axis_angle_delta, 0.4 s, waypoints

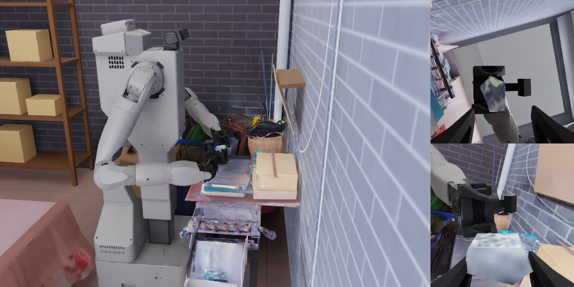R 342 -46 220, 22 96 15, 93 -25 25, 52. L 347 44 233, 21 -97 14, -25 9 96, 54. Camera 509 -1811 905, -10 93 -34, 99 11 0

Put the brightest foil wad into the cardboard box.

right position: -0.6 -11.6 -1.4; rotation: -0.93 0.37 -0.09 16.1; gripper: 4.6
left position: -1.4 5.9 -1.3; rotation: 0.76 0.58 -0.28 1.3; gripper: 5.6
